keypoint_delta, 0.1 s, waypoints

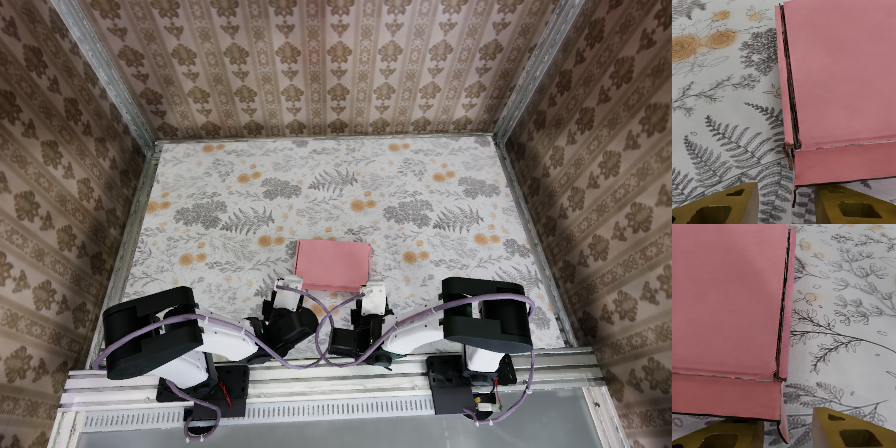R 100 905 334, 4 50 87, 100 -8 0, 19. L -105 902 345, 6 51 86, 99 10 -13, 20. Camera 935, 1 86 52, 100 -1 0

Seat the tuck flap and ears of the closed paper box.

R500499500492501499502502500 L500499500504499500504501500
